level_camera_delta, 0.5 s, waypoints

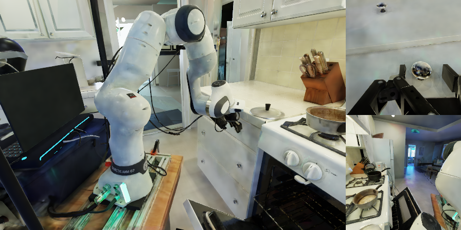R 341 470 893, 40 87 30, -32 -17 93, 52. Camera 350, -2 38 93, 100 6 0

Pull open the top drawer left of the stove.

R510515504501501500499
